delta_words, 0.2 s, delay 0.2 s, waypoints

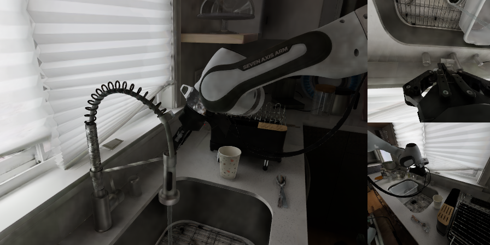R -39 355 662, -49 87 7, -29 -9 -95, 1. Camera 557, 0 36 93, 100 0 0

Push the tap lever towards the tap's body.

R left 59 down 10 away 13 tipaway 2 ccw 14 tipleft 13 open 1
